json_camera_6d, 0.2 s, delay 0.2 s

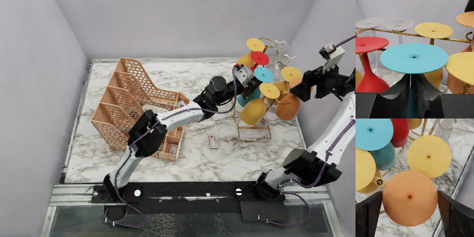R 432 -118 745, -39 -41 82, 88 -44 20, 76. L 312 -146 831, 89 -45 -4, 39 82 -42, 11. Camera 973, 0 -48 -88
{"right": {"position": [0.432, -0.118, 0.745], "rotation": [-0.278, -0.801, -0.530, 0.877, -0.437, 0.201], "gripper": 0.076}, "left": {"position": [0.312, -0.146, 0.831], "rotation": [-0.222, -0.365, -0.904, 0.391, 0.817, -0.425], "gripper": 0.011}}

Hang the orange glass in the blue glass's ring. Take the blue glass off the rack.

{"right": {"position": [0.437, -0.117, 0.745], "rotation": [-0.273, -0.801, -0.532, 0.879, -0.432, 0.200], "gripper": 0.035}, "left": {"position": [0.308, -0.151, 0.827], "rotation": [-0.235, -0.355, -0.905, 0.389, 0.819, -0.422], "gripper": 0.000}}
